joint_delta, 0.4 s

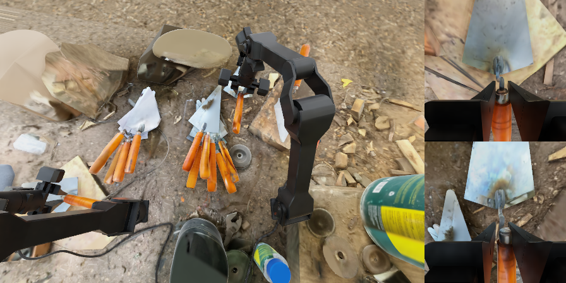R joints 13 137 105 -58 -2 26, 442 -123 84, 1 4 -100, -24 -97 -4, 15. L joints 82 101 51 -43 2 4, 43 488 88, 3 -5 -100, 98 -21 4, 14. Camera 65 15 695, 27 -4 -96, -1 -100 4

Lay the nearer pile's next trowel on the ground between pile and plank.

R500519490526500501485 L499520479545499499486
